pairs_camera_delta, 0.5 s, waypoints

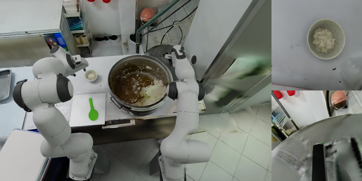R 325 -308 1479, -43 -26 86, 89 1 45, 39. L -430 -138 1236, 23 40 89, 90 -44 -4, 76. Camera 1478, 2 -50 -86

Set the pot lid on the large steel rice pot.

R: position x=-17 y=-6 z=+45 rotation rx=+0.5 ry=-0.1 rz=-0.1 grip=+2 | L: grip=+2
